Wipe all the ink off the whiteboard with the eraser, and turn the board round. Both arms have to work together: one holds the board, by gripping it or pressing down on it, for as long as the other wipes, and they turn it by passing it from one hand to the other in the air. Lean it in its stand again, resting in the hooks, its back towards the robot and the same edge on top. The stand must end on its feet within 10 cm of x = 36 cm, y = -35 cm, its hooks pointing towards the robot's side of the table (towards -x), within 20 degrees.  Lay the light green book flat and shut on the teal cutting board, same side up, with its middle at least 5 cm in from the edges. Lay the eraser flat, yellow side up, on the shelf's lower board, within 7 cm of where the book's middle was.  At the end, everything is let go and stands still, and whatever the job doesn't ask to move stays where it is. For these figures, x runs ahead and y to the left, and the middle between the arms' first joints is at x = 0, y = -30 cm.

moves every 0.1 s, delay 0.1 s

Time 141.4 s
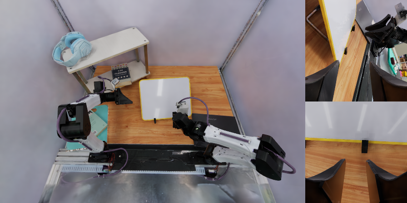C559 R537694331486564575599503515036 L467675354597514518521417449045

R511508494495503494500
R507505496496502496500
R504503498497502497500
R502502499
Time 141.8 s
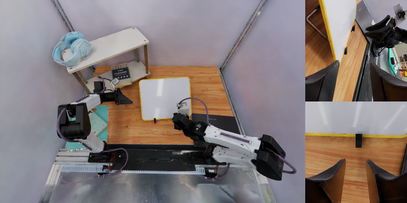C559 R539696329490567573599500513036 L467675354597514518521417449045

hold
hold
hold
hold
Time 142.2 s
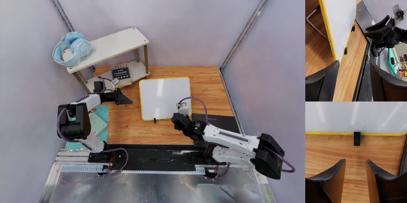C559 R540696329493569572599498512036 L467675354597514518521417449045

hold
hold
hold
hold
